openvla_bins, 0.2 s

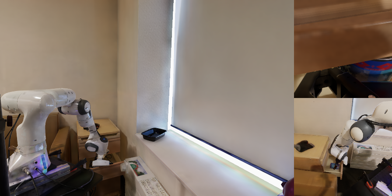R -459 649 1363, -30 89 34, -91 -16 -37, 75. Camera 518, 2 -99 -12

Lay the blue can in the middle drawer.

127 131 130 128 128 128 103
